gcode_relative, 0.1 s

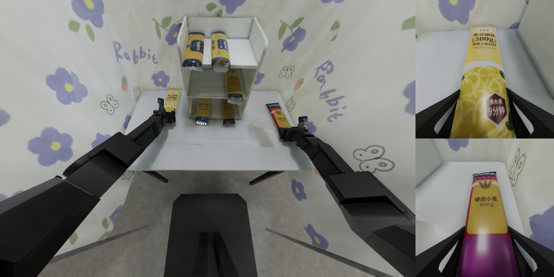R 608 -442 22, 85 5 -53, 6 -100 -1, 74. L 723 269 22, 82 -3 -57, -4 -100 -1, 74. Base. Camera 218 26 587, 50 -1 -87, -1 -100 1

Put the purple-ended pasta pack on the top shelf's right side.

T1 G91 G1 X-13.1 Y0.3 Z5.8 A0.4 B0.1 C-0.2 S32.6
T2 G91 G1 X-10.4 Y5.1 Z9.8 A0.5 B-0.2 C0.4 S33.6
